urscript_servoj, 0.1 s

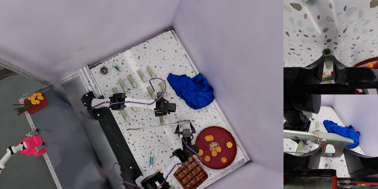R joints 3 106 60 31 -58 -26, 462 -145 169, 47 87 -13, 87 -43 24, 70. L joints -37 137 124 -72 -1 -103, 376 -19 60, 7 -4 -100, 91 -40 8, 25. Camera 219 -13 1434, 9 13 -99, 84 -54 0
servoj([0.0503, 1.8435, 1.0502, 0.5430, -1.0126, -0.4606]) # right
rq_move(55) # right
servoj([-0.6413, 2.3922, 2.1663, -1.2608, -0.0091, -1.7938]) # left
rq_move(183) # left

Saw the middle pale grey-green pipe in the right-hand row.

servoj([0.0524, 1.8556, 1.0417, 0.5654, -1.0095, -0.4760]) # right
rq_move(169) # right
servoj([-0.6603, 2.5171, 2.3067, -1.3124, -0.0175, -1.8022]) # left
rq_move(255) # left
